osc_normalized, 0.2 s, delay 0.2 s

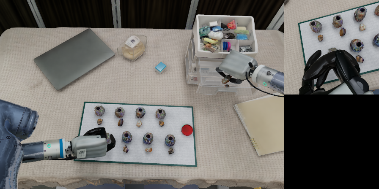R 490 -325 140, -3 2 -100, 64 77 0, 13, tips -14 99 107, -30 117 132, -30 80 81, -46 82 72, -61 84 62. L 298 123 75, 57 -11 -81, -28 -96 -7, 52, tips 24 92 119, 42 137 132, 35 83 75, 52 79 71, 66 78 58. Camera 9 -4 871, 49 -1 -87, 0 -100 1

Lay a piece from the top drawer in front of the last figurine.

[-0.006, 0.001, 0.190, 0.001, 0.006, 0.000, 1.00, 0.000, 0.000, 0.000, 0.000, 0.000, 0.000, 0.000, 0.000, 0.000, 0.000, 0.000, 0.000, 0.000, 0.000, 0.000, -0.001, -0.002, 0.000, -0.003, 0.004, -0.004, -0.21, 0.000, 0.000, 0.000, 0.000, 0.000, 0.000, 0.000, 0.000, 0.000, 0.000, 0.000, 0.000, 0.000, 0.000, 0.000]
